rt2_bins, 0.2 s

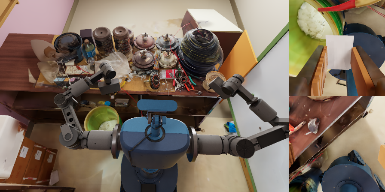R 385 -409 143, 28 2 -96, -65 -74 -20, 68. L 382 297 40, -17 -3 -99, 33 -94 -3, 18. Camera -191 41 1131, 47 2 -88, 4 -100 0

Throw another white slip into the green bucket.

0 128 128 128 128 128 128 0 98 149 126 127 136 123 255
